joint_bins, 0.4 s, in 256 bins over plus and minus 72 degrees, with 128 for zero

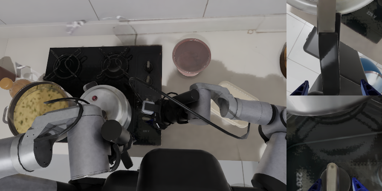R joints -68 -48 55 -121 -84 61 -92, 279 75 39, -5 68 -73, 99 -7 -13, 35. L joints 15 137 77 -131 150 87 -18, 147 143 237, -1 3 -100, 54 -84 -3, 61. Camera 149 3 863, 26 11 -96, 3 -99 -10

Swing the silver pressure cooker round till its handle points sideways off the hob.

133 109 115 123 106 130 113 88 131 127 126 121 124 122 127 147
